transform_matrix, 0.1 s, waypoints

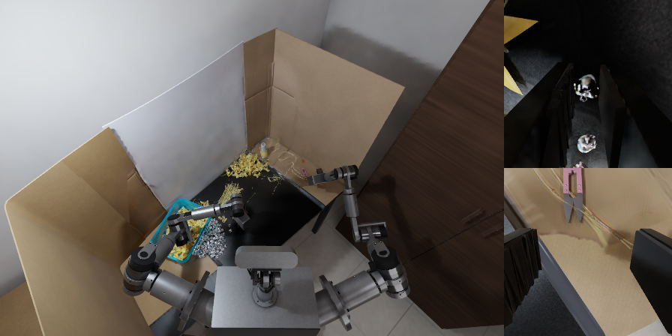R 578 -303 93, 42 9 -90, 22 -98 0, 60. L 367 116 8, 0 1 -100, -77 -64 -1, 16. Camera -163 24 1342, 55 2 -83, 1 -100 -1
right matrix: 0.883 0.215 0.417 0.578 0.196 -0.977 0.089 -0.303 0.427 0.003 -0.904 0.093; gripper: 0.060
left matrix: 0.643 -0.766 -0.003 0.367 -0.766 -0.643 0.014 0.116 -0.013 -0.007 -1.000 0.008; gripper: 0.016

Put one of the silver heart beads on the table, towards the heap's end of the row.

right matrix: 0.877 0.218 0.429 0.578 0.200 -0.976 0.086 -0.303 0.437 0.010 -0.899 0.093
left matrix: 0.647 -0.762 0.000 0.372 -0.762 -0.647 0.002 0.100 -0.002 -0.001 -1.000 0.046; gripper: 0.000
